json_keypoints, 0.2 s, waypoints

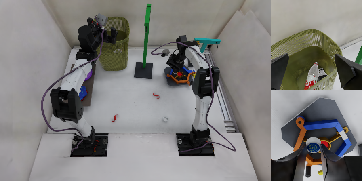R 460 -233 97, 18 25 -95, 89 -46 4, 28. L 522 185 386, 91 -42 8, -41 -90 -13, 90. Camera -190 44 943, 50 -1 -87, -1 -100 0
{"right": {"points": [439.0, -263.5, 211.3, 438.8, -221.8, 96.2, 481.6, -244.1, 98.2]}, "left": {"points": [413.2, 235.0, 376.3, 499.5, 135.2, 378.7, 544.1, 234.4, 392.7]}}

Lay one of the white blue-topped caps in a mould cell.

{"right": {"points": [442.2, -264.4, 193.2, 441.2, -223.2, 78.9, 475.1, -240.9, 78.6]}, "left": {"points": [413.5, 234.7, 376.0, 499.9, 135.0, 378.1, 544.4, 234.3, 392.2]}}
